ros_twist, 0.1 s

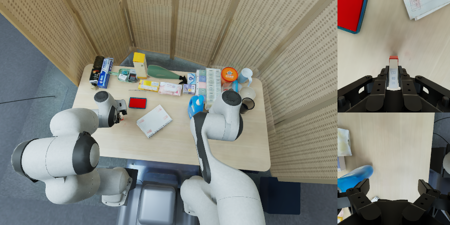R 326 -252 293, -3 -1 -100, -100 1 3, 85. L 380 303 71, 0 0 -100, -93 -36 0, 15. Camera 63 -47 1156, 34 2 -94, 11 -99 2

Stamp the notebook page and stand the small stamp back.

right_twist: {linear: {x: 0.000, y: 0.000, z: 0.000}, angular: {x: 0.00, y: 0.00, z: 0.00}}
right_gripper: {position: 0.085}
left_twist: {linear: {x: -0.005, y: 0.025, z: -0.026}, angular: {x: 0.00, y: 0.00, z: 0.00}}
left_gripper: {position: 0.000}
